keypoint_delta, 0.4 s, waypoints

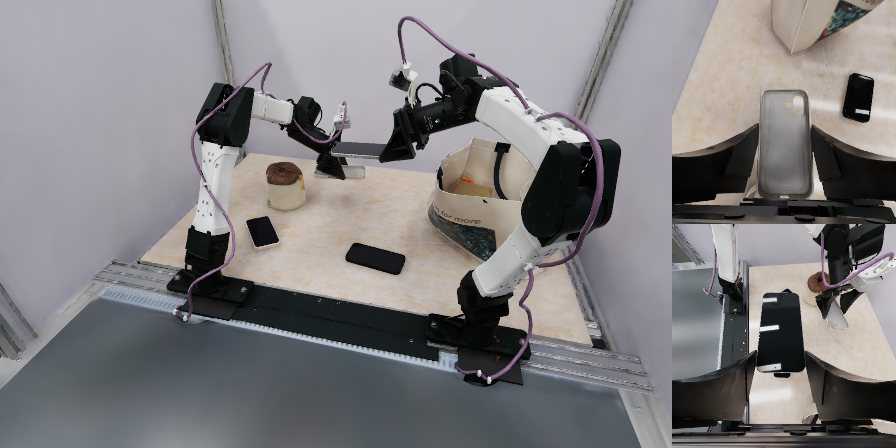R 113 343 774, -85 41 32, 36 0 93, 72. L 24 517 1021, 87 47 -10, -9 -3 -100, 75. Camera 668, 0 57 82, 100 0 0

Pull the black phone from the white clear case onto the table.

R427608582530499612575498548 L547570609505512540485507511
